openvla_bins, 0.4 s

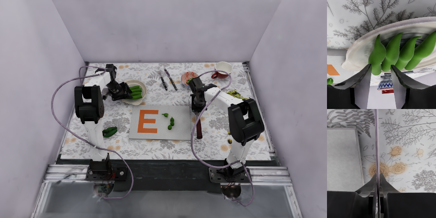R 187 17 1028, 3 23 97, 100 1 -4, 2. L -205 -86 1105, 28 40 87, -21 -86 46, 32. Camera 934, -2 -53 -85

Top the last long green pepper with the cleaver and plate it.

128 128 128 128 128 127 81 128 121 112 128 128 128 89
